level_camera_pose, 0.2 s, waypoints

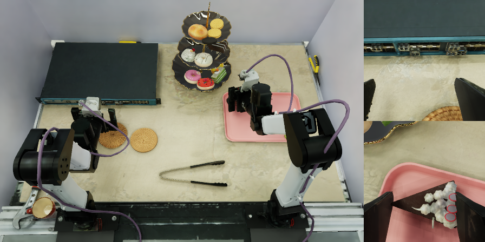R 229 916 592, -24 48 85, 96 0 27, 66. L -291 900 512, 0 23 97, 100 3 -1, 88. Camera 954, 1 88 47, 100 -1 0
R557729398476548585596500527066 L427725378500523597600503499088

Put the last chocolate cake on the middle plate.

R557717399476546585596500527057
